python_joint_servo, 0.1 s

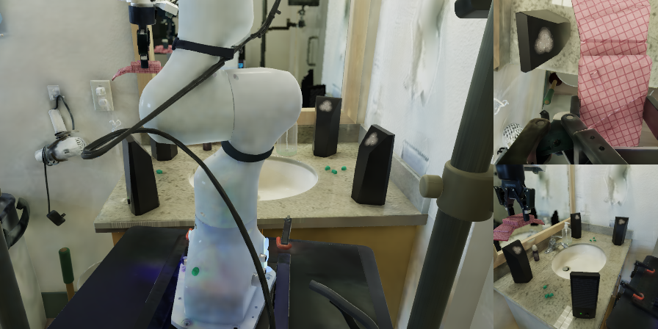R joints 28 13 6 -97 1 113 -78, 535 358 351, 3 7 -100, -94 -34 -5, 60. Camera -564 -122 526, 90 14 -40, 15 -99 0
arm.servo_j([0.481, 0.229, 0.105, -1.688, 0.016, 1.972, -1.364])
arm.gripper.move(0.060)

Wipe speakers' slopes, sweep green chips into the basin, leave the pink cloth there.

arm.servo_j([0.492, 0.256, 0.111, -1.642, -0.039, 1.975, -1.425])
arm.gripper.move(0.020)
